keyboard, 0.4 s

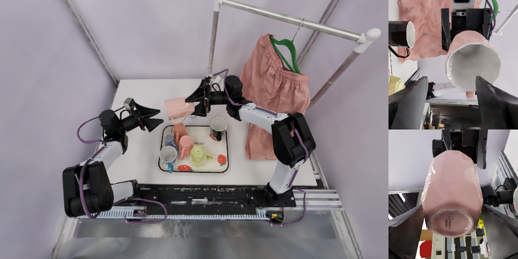R -37 571 436, -100 3 0, 3 100 -5, 75. L -169 605 410, 83 2 55, -1 -100 6, 59. Camera 856, -2 87 49, 100 3 0

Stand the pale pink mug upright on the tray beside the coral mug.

R> x41 L> d1
